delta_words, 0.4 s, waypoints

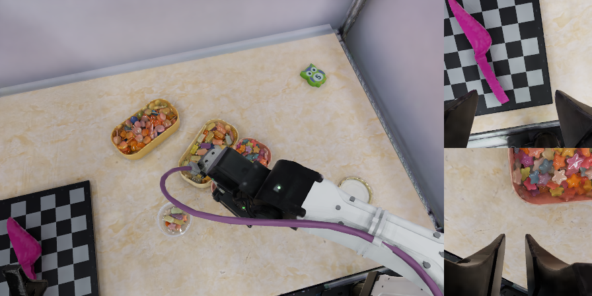R 58 628 110, -23 96 17, 62 1 79, 22. L -350 544 -39, -5 78 62, 100 -1 8, 85. Camera 740, 1 93 37, 100 -1 0

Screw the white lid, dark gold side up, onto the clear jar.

R right 178 up 5 away 41 tipaway 4 cw 23 tipleft 2 close 1 L right 0 tipaway 0 open 1
